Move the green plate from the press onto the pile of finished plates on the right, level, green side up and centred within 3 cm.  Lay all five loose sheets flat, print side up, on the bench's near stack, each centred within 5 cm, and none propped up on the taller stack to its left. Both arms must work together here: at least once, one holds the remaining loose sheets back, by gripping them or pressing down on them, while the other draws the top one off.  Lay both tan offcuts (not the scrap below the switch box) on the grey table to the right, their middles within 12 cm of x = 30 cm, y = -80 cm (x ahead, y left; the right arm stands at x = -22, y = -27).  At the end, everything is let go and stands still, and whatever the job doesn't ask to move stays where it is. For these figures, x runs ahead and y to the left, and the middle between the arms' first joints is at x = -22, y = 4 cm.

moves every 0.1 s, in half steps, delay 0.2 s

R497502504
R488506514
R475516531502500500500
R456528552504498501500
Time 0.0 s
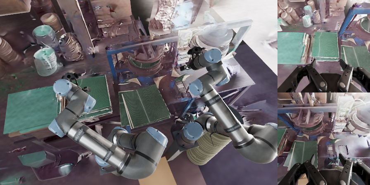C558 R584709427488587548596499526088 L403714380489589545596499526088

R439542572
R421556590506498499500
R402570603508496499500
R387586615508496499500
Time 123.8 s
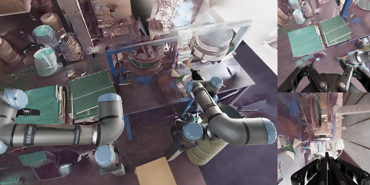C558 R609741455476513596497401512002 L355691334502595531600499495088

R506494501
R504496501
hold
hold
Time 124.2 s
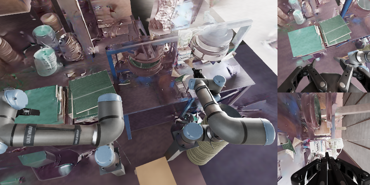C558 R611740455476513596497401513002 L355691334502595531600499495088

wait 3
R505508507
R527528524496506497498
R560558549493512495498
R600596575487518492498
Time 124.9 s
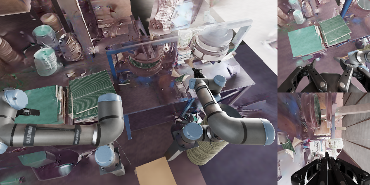C558 R611741456476513596497401513002 L355691334502595531600499495088

R642640593481524489499
R680682598477530489499
R649654576481524491499
R668680566479526491499
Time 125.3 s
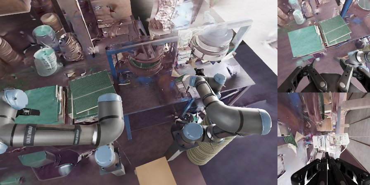C558 R624753465484520597494402519002 L355691334502595531600499495088

R681704550477526491498
R647666535483520494499
R656686522481520493498
R652688508480520495499
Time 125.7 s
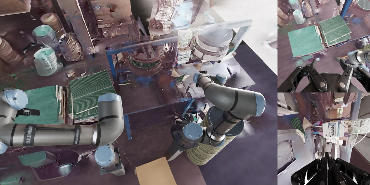C558 R644775473496529596493404528002 L355691334502595531600499495088

R644684498482520495499
R618654493484516498499
R580608491490510499498
R548566493494506499498
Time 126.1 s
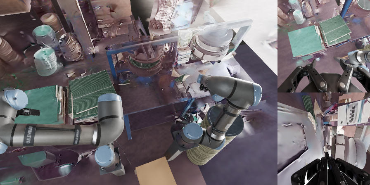C558 R662797474504536593494407536002 L355691334502595531600499495088

R525534495
R512516498
R506508499
R502504498
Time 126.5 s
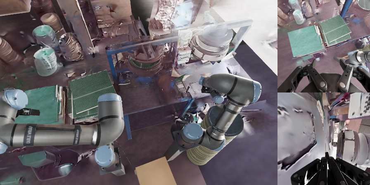C558 R668805473507538592494408539002 L355691334502595531600499495088

hold
hold
hold
hold
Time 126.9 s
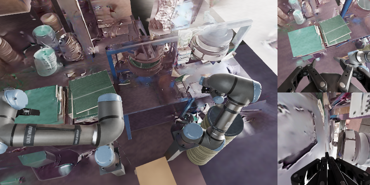C558 R668805473507538592494408539002 L355691334502595531600499495088

R498506500
R498512500
R500518500
R500524500
R500524500
R500524500
R500518500500500500516
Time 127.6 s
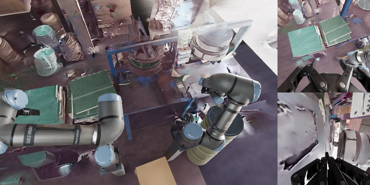C558 R668808473507538592494408539002 L355691334502595531600499495088

R500512500500500500516
R500506500500500500530
R500504500500500500530
R499506492494500501520
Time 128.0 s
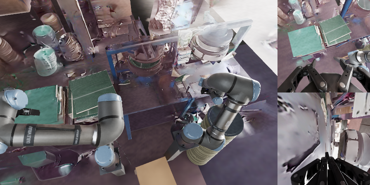C558 R668809473507538592494408539013 L355691334502595531600499495088

R498508484488500500515
R498512473480500501500
R499512465476500501500
R499508462473500502500
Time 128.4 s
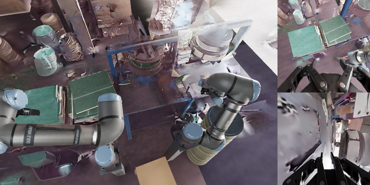C558 R668811471506543590495410543032 L355691334502595531600499495088

R498506459473500502500
R498502457480500501500
R498498457484500500500
R498488457490500501500
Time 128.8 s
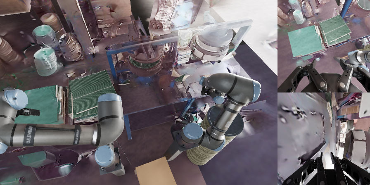C558 R667813466506552585496415553032 L355691334502595531600499495088

R498480455
R498458459
R497438463
R477406462500502500500
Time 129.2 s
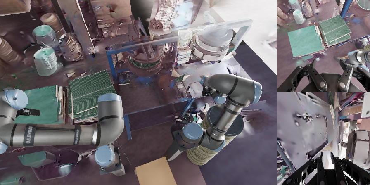C558 R667812462506555583496417555032 L355691334502595531600499495088

R455382459502506500500
R423368459504508501511
R397364457504512503511
R414394468504510501518
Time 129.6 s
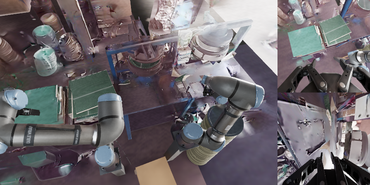C558 R662799457507555583497417555032 L355691334502595531600499495088

R404396466504512503518
R396396465506512503510
R382386463506514503514
R370378459506514503509
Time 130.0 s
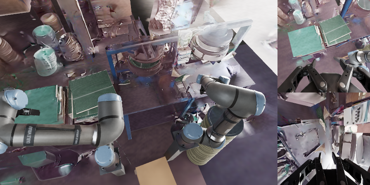C558 R650786453511554583500416554049 L355691334502595531600499495088

R400404468506512503514
R396402465506512503514
R392398462506512503509
R380386461506514503514
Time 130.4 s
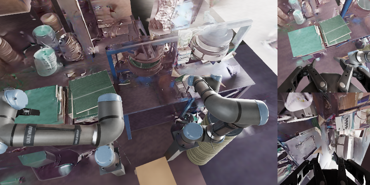C558 R638775449514553584504415553057 L355691334502595531600499495088

R371378457506514503509
R402402466506512503514
R400400466506512503514
R396394465506512503509
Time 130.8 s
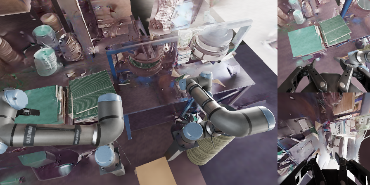C558 R623762445518552583508415551069 L355691334502595531600499495088

R384384463506512503514
R374374460508514503509
R401398470508510501510
R417410476508508501510
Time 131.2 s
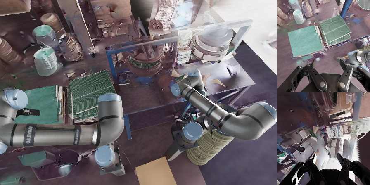C558 R610751440522552583512414550078 L355691334502595531600499495088

R430422482508506501505
R451444487506504501500
R467462491
R480478495
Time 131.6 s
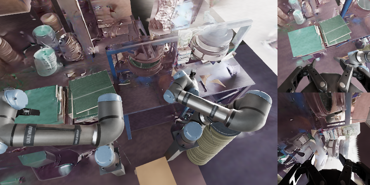C558 R601741437525549583514413547088 L355691334502595531600499495088

R490488499
R496492499
R498496500
hold
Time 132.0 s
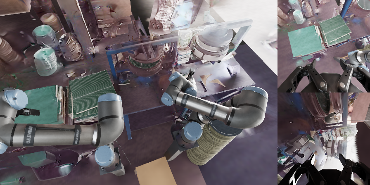C558 R598738436526549584514413546088 L355691334502595531600499495088

hold
hold
hold
hold
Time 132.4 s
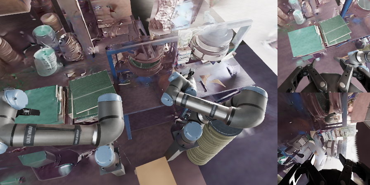C558 R598738437525549584514413546088 L355691334502595531600499495088

R489502507498498500500
R454510522494494501500
R405524543490488501500
R344544571486480502500
R288566597482472501500
R321560582486476502500
R288578599486470502500
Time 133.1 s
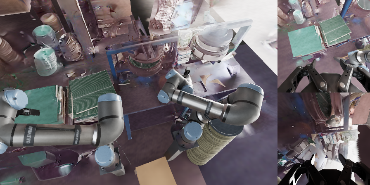C558 R585741442520552583512415551088 L355691334502595531600499495088

R262598612486466502500
R305584591490472501500
R283602603490468501500
R277616608490466501500
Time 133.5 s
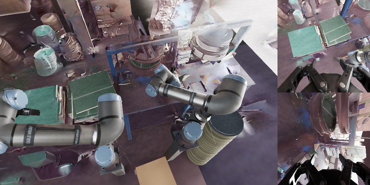C558 R556752456508558581505419558088 L355691334502595531600499495088

R322596584492472501500
R322602586494470501500
R342598576496474501500
R370582562498478502500
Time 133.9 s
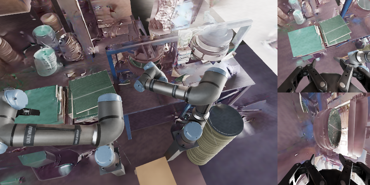C558 R533764467498561579498421561088 L355691334502595531600499495088

R409560544498484500500
R446540527498490500500
R472522514
R487512508
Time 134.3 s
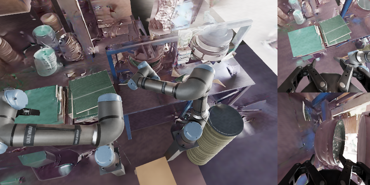C558 R520771473492561579494421561088 L355691334502595531600499495088

R495508503
R498506502
R500504500
hold
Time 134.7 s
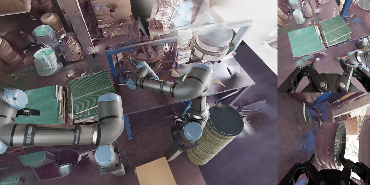C558 R519772474491562578493421561088 L355691334502595531600499495088

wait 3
R501504510
R499508520
R498512530
R495514534
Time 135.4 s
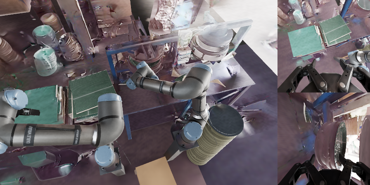C558 R519773475491562578493421561088 L355691334502595531600499495088

R495514534
R495512532
R496514528
R497514524
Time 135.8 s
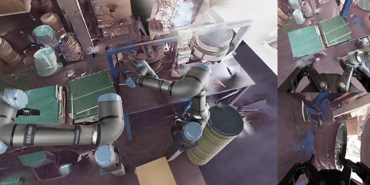C558 R518775478491562578493421561088 L355691334502595531600499495088

R497516520
R497514518
R498514516
R496512514
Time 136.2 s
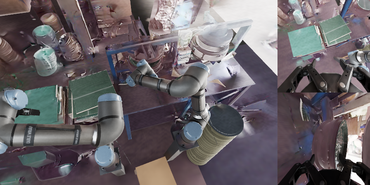C558 R518776481491562578493421561088 L355691334502595531600499495088

R496512514
R497508510
R499508508
R499508506
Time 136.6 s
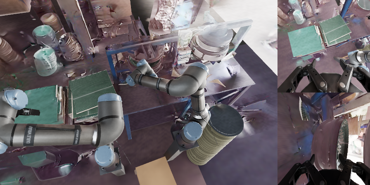C558 R518778482491562578493421561088 L355691334502595531600499495088

R499510504
R500510502
R500510502
R500510502
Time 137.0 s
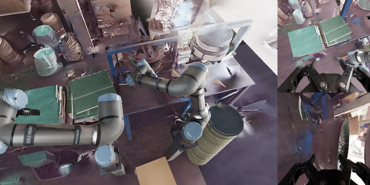C558 R518779483491562578493421561088 L355691334502595531600499495088

R500510502
R500510502
R500510500
R500508498
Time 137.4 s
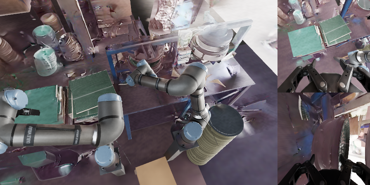C558 R518780483491562578493421561088 L355691334502595531600499495088

R501506496
R501504494
R501504492
R501504490
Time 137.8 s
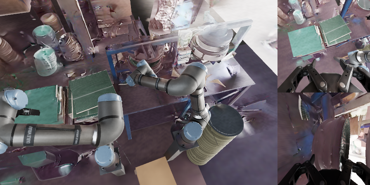C558 R518780483491562578493421561088 L355691334502595531600499495088

R501504490
R501504490
R501504492
R501504494
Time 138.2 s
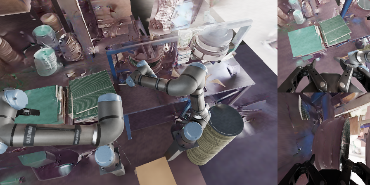C558 R518780483491561579493421561088 L355691334502595531600499495088

R501504494
R501504494
R501504494
R501504494
R501504496
R501500490
R502496484
R503490478
R504486474
R502482474
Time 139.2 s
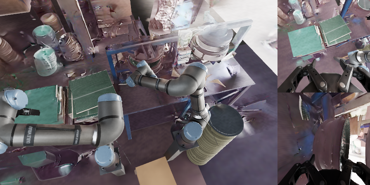C558 R518780482491561578493421561088 L355691334502595531600499495088

R502480472
R502480472
R502478472
R502478472
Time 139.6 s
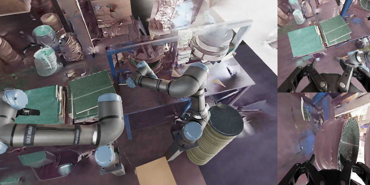C558 R518778479491562578493421561088 L355691334502595531600499495088

R502478472
R502480472
R504480474
R503472480500500500480
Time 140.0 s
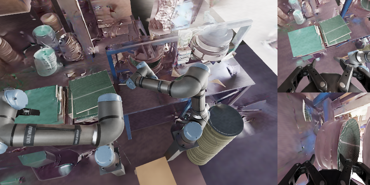C558 R519776475491562578493421561088 L355691334502595531600499495088

R502462486502500500480
R501456492502500500460
R500452498502500500460
R497452504500500502460
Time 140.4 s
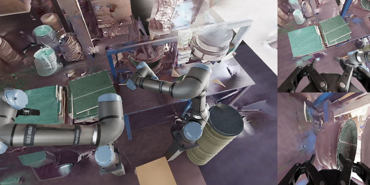C558 R519773474491562578493421561076 L355691334502595531600499495088

R497454506500500502460
R497456510500500500460
R496458514500500500460
R498464512500500500461
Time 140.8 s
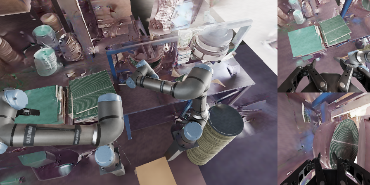C558 R519768474491561578493421561039 L355691334502595531600499495088

R498470512500500500470
R499478506500498500481
R500482502500498500485
R500486500500500500486
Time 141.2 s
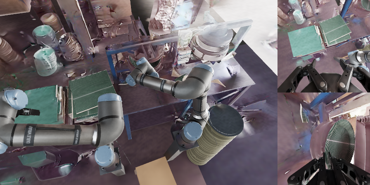C558 R519764476491562578493421561015 L355691334502595531600499495088

R500488500500500500486
R500490500
R500492500
R500494500
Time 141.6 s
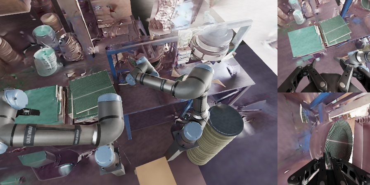C558 R519764476491562578492421561015 L355691334502595531600499495088

R500494500
R500496500
hold
hold
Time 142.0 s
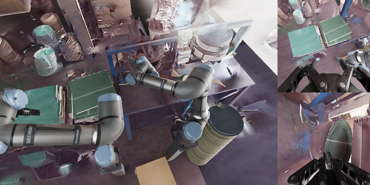C558 R519763476491562578493421561015 L355691334502595531600499495088

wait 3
R503486482494500501490
R507472465486500500490
R520448430474500498490
R532426400464502497490
R536436402468502495490
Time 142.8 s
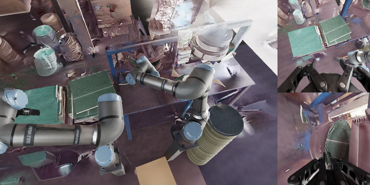C558 R520760472491566575493425565015 L355691334502595531600499495088

R536450414474504496490
R534468432482504497490
R532480446488504498490
R529488452492504499490
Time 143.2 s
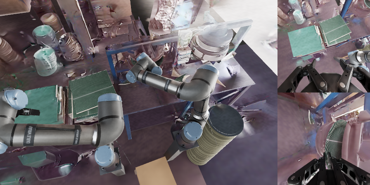C558 R524753461493574567493433573015 L355691334502595531600499495088

R531494454494504499490
R529496456494504499490
R528496458494504499490
R528492460494506499490
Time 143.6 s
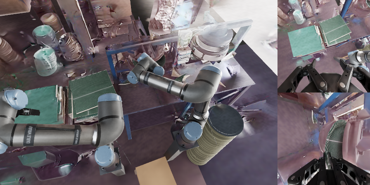C558 R527752457494576565494435575015 L355691334502595531600499495088

R526488459492506499490
R524484459490506499490
R524482459490506501490
R522482459488504500490
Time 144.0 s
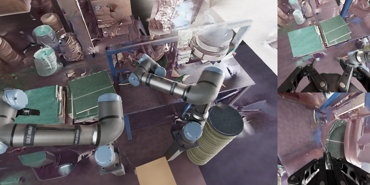C558 R530750451496578563496437578014 L355691334502595531600499495088

R522480459488504500490
R522480459488504500490
R522482459488506498490
R527454435476510499490
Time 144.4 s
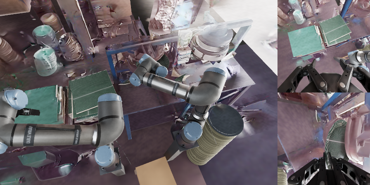C558 R533748446497581559497441581014 L355691334502595531600499495088

R535428410464512499490
R540404389451516501490
R546388373445518500490
R543396383449516501490
